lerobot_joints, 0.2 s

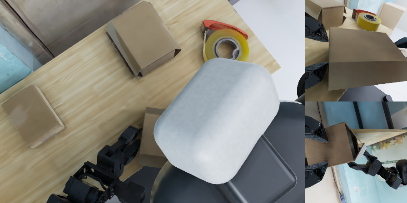R joints 56 -24 15 -96 96 -19 -55, 69 -66 60, 74 68 -1, 18 -18 97, 45. L joints 33 34 0 -119 -51 -46 -42, 200 77 66, 16 -76 -64, -50 49 -71, 45. Camera 107 97 1159, 13 -10 -99, -60 -80 0
{"right_j1.pos": 55.9, "right_j2.pos": -24.1, "right_j3.pos": 15.1, "right_j4.pos": -96.3, "right_j5.pos": 95.6, "right_j6.pos": -18.9, "right_j7.pos": -54.8, "right_grip.pos": 48, "left_j1.pos": 32.9, "left_j2.pos": 34.3, "left_j3.pos": 0.0, "left_j4.pos": -119.0, "left_j5.pos": -50.9, "left_j6.pos": -46.0, "left_j7.pos": -42.2, "left_grip.pos": 49}

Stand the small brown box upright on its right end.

{"right_j1.pos": 55.3, "right_j2.pos": -23.5, "right_j3.pos": 15.5, "right_j4.pos": -96.4, "right_j5.pos": 95.8, "right_j6.pos": -18.9, "right_j7.pos": -54.3, "right_grip.pos": 47, "left_j1.pos": 33.4, "left_j2.pos": 34.1, "left_j3.pos": -0.7, "left_j4.pos": -119.2, "left_j5.pos": -50.8, "left_j6.pos": -46.5, "left_j7.pos": -42.0, "left_grip.pos": 48}
